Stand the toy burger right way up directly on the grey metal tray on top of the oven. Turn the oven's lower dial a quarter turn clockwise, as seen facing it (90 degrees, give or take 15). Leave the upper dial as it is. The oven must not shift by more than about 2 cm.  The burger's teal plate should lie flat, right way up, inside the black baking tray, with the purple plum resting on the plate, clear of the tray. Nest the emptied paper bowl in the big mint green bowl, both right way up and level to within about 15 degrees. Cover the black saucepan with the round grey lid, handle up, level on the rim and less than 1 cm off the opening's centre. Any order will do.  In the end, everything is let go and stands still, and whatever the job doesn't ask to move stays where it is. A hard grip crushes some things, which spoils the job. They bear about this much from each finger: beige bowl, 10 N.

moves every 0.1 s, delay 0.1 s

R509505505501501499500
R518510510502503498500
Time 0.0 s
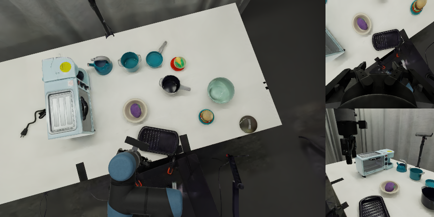C581 R470708229500600500593500464085

R537520519504506497500
R552529526506508495500
R567537533508511494500
R577543538509512493500
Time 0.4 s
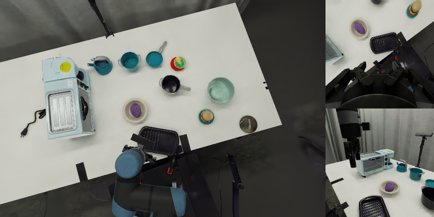C581 R479712234503600505591499459085

R583546541509513493500
R587548542510514493500
R588549543510514492500
R589550543510514492500
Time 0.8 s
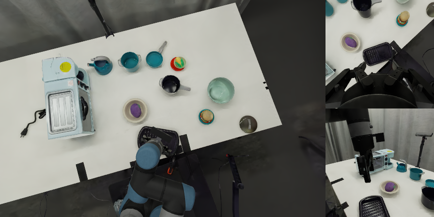C581 R499722245510599513586498449085

R589550543510514492500
R589550542510514492500
R589550542510514493500
R589551542510514493500
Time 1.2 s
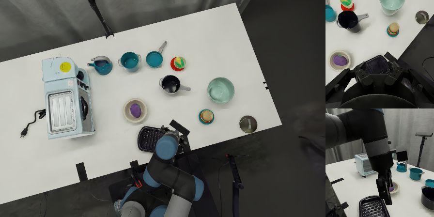C581 R520734256519596520579497439085

R589551542510514493500
R589551542510514492500
R584549540509513493500
R580546537509513493500
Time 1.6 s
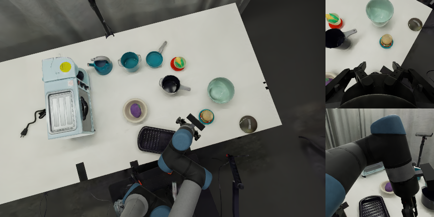C581 R542745267527593526572498430085

R566539531507511494500
R554531525506509495500
R537521516504506497500
R523514509502504498500
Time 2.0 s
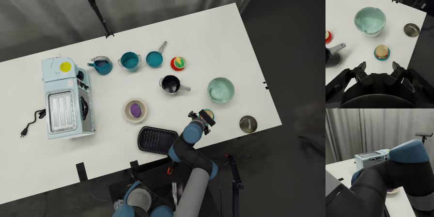C581 R557754275534590529565500424085

R512508504
R506505502
R503503500
R502502500
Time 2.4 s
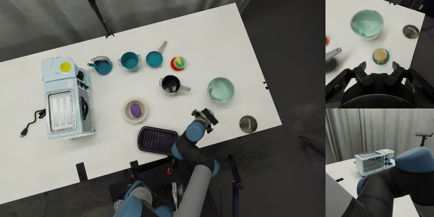C581 R560755276535589529564500423085

hold
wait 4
R503508503
R507517505
R513528509
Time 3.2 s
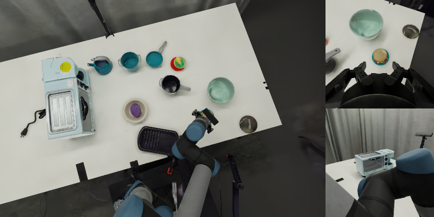C581 R561757276535589528564499423085

R517536512
R520541514
R521545516
R520543515
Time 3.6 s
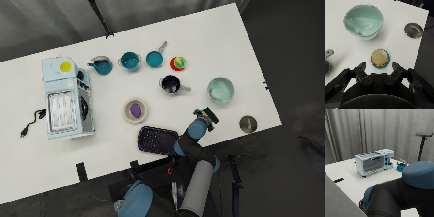C581 R565765279535589528563499423085

R518540514
R513529510
R508519507
R504510504
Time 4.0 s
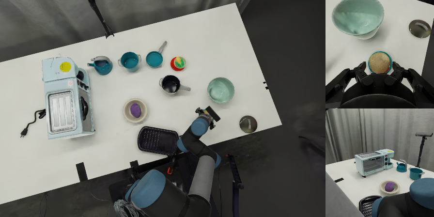C581 R569774282536589528563499423085

R502505502
R500502501
hold
hold
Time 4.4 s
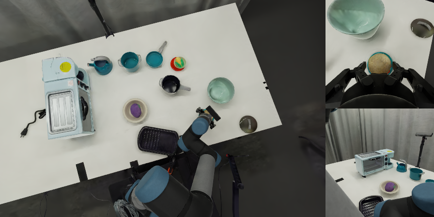C581 R570776282535589529564499423085

R499498500
R499498500
R499498499
R499498500
R500498500
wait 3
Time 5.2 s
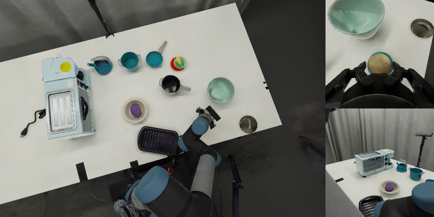C581 R570775282535589529564499423085

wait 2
R500500500500500500460
R500500500500500500460
R500500500500500500460
hold
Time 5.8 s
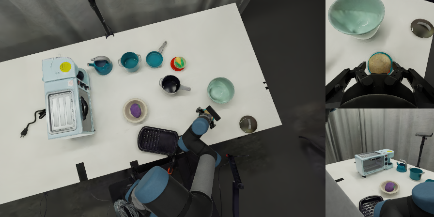C581 R570775282535589529564499423074

R495490498500500500460
R490481496500500500460
R480466494500500500460
R472454492500500500460
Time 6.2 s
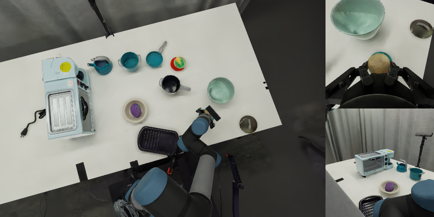C581 R568772282535589529564500423066

R455448493500496500490
R441447494500491500490
R424450497500486500490
R412454499500482500490
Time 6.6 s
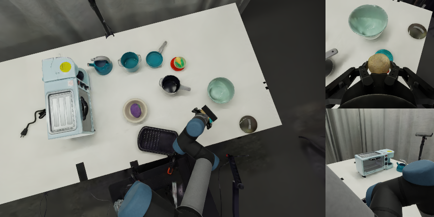C581 R555758281534589531568500427066

R404457501500480501490
R399459502500479501490
R396460503500478501490
R395461503500478500490
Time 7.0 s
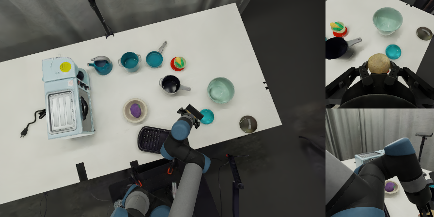C581 R534749282528589536578500438066

R394461503499478500490
R394461502499478500490
R395460503500478500490
R395459503500478500490
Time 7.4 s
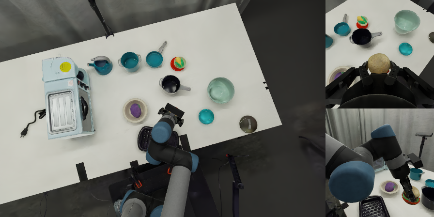C581 R505739283520589540590500455066

R395459504500478500490
R395459504500478500490
R395458504500478500490
R395458504500478500490
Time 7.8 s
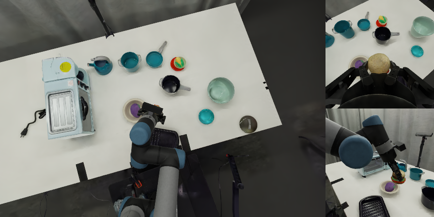C581 R480729284512589543596500473066

R395458504501478500490
R395459503501478500490
R394462504500478500490
R393466504500478500490
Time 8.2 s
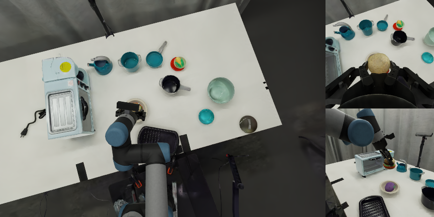C581 R454719285504589545600500491066

R392471504500478500490
R391475504500477500490
R389482504500477500490
R388486504500477500490
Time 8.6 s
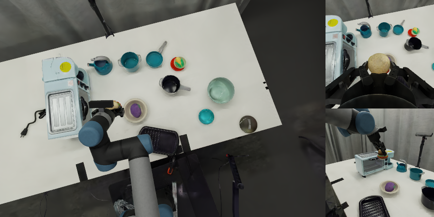C581 R432713286496589545600500507066

R387493503500477500490
R386498503500477499490
R386503503500478499490
R386507503500478499490
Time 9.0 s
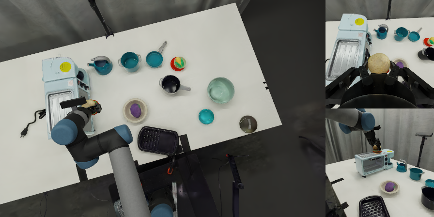C581 R405711286488589544596500526066

R390510503499478500490
R393513502499479500490
R410519501499482500490
R426525501500485500490
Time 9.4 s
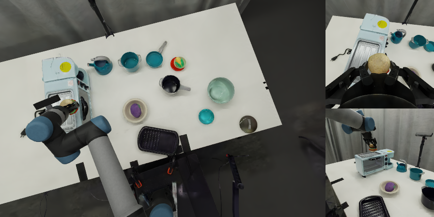C581 R376713287480589541590500544066

R446531500500490500490
R461536499500494500490
R474537499500497500490
R482537499
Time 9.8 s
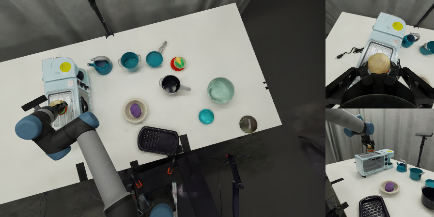C581 R366720287477589540587500550066

R489528499
R494521500
R497514500
R499509500
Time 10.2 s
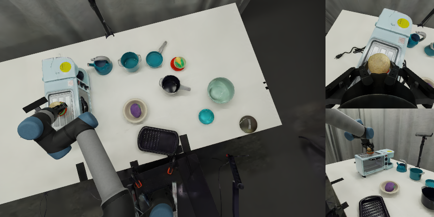C581 R364725287477589540586500550066

R499507500
R500505500
R500504500
hold
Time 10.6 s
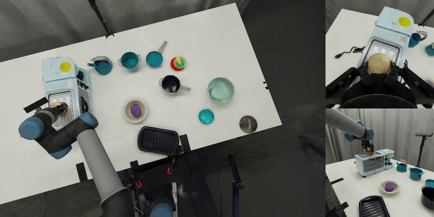C581 R364727287477589539586500550066

hold
hold
hold
hold
R500499500500500500520
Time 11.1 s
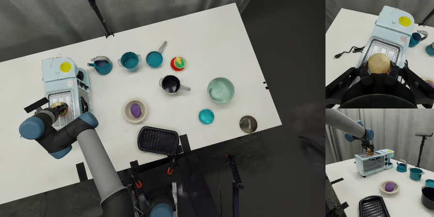C581 R364727287477589539586500550066

R500499500500500500520
R500499500500500500520
R500499500500500500520
R500499500500500500519
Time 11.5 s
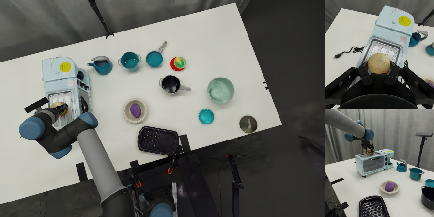C581 R364727287477589539586500550081

hold
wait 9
R502488497
R504477494
R509459490
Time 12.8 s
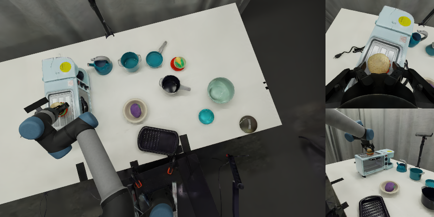C581 R364726286477589539586500550085

R513445487
R530449499502491505460
R545457512504482510460
R563473529507472515460
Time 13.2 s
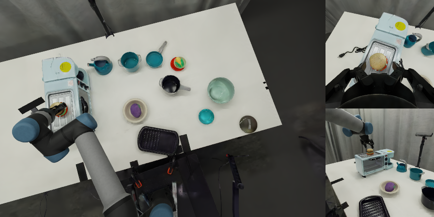C581 R368714285474588539585501553085

R576487542509465519490
R582500550510461522460
R584509555511458524461
R577522557512457525475
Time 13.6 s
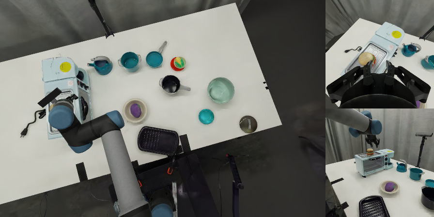C581 R386712296450580533564509576045

R570532558512457525476
R556547557512458525482
R545558556511459525495
R532567554511461524500
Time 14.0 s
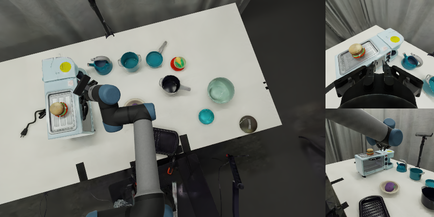C581 R401720309426565516530511595021

R523573552510463524500
R512578549510464523500
R504582546509465522500
R490583539507474517500
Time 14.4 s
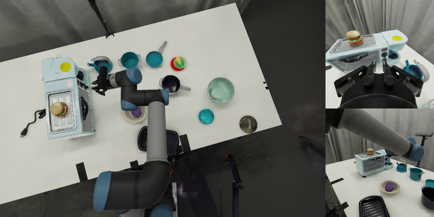C581 R406737321413549494496505600020

R479583533504483512500
R475571523502491507500
R474560516501496504500
R480542509
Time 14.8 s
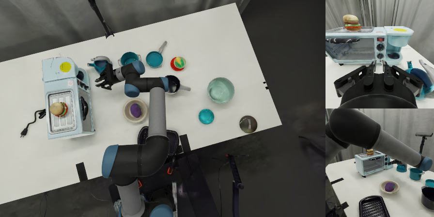C581 R401755329411542484482500598020

R487527505
R493516502
R496509501
R498506500
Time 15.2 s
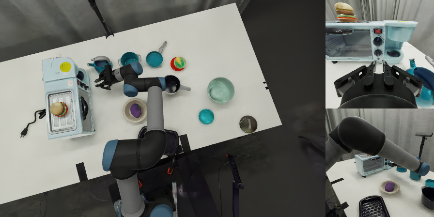C581 R398760330410541483481499598020

R499505500
R499504500
R500503500
R500501500
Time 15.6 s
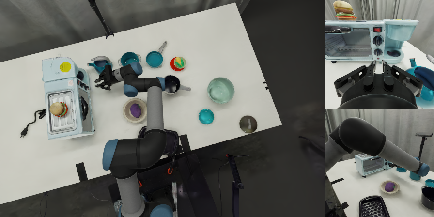C581 R398762330410541483481500598020

hold
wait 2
R492496496498499506500
R483493492497498513500
R475493490497497516500
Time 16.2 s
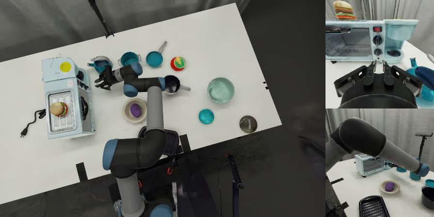C581 R397761330409538482481500598020

R469495488497497517500
R468498490498498512500
R468502491498499508500
R476503493499500504500
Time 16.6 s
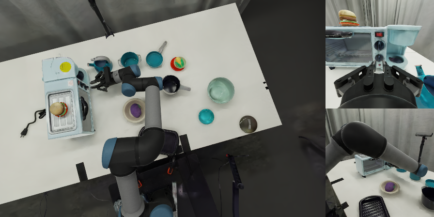C581 R390760327406526480479500598020

R483502496
R490502497
R495502498
R498502498
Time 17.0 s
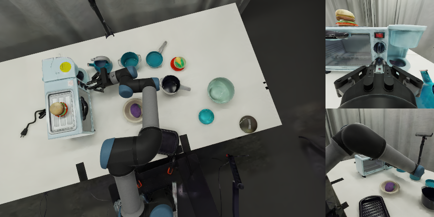C581 R386760327405524480479500598020

R499502498
R500502499
hold
hold
